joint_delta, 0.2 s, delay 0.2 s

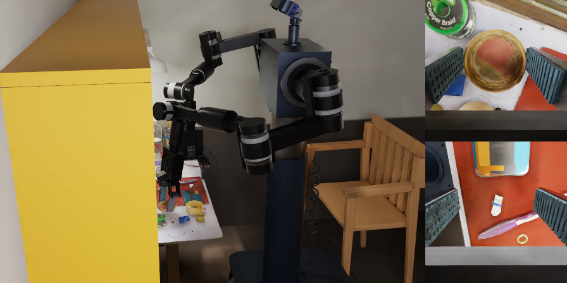R joints -13 89 -65 79 83 -26, 368 -39 50, 0 2 -100, 100 1 0, 76. L joints 10 72 -72 108 -80 102, 472 157 41, 17 4 -99, 37 -93 3, 65. Camera 479 1775 866, -10 -93 -34, -99 11 0

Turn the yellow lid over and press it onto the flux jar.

R512425434542431617502 L495365372461590379494
